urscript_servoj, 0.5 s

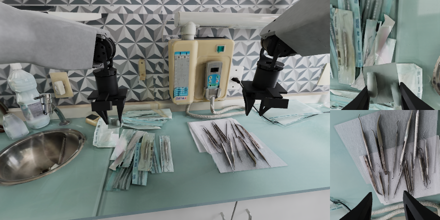R joints 22 -166 -11 96 -18 51 33, 606 -217 156, 12 -2 -99, 14 99 0, 38. L joints -37 142 38 -94 26 -48 72, 590 225 139, -2 0 -100, -13 99 0, 37. Torso joints -520. Base. Camera 150 59 394, 89 1 -45, 0 -100 -1
servoj([0.3889, -2.9057, -0.1992, 1.6777, -0.3088, 0.8880, 0.5686]) # right
rq_move(146) # right
servoj([-0.6398, 2.4778, 0.6620, -1.6484, 0.4536, -0.8377, 1.2538]) # left
rq_move(149) # left
set_torso([-0.520])
set_base([0.000, 0.000, 0.0000])

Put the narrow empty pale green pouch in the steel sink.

rq_move(144) # right
servoj([-0.6065, 2.2917, 0.5953, -1.6043, 0.5023, -0.8212, 1.4210]) # left
rq_move(166) # left
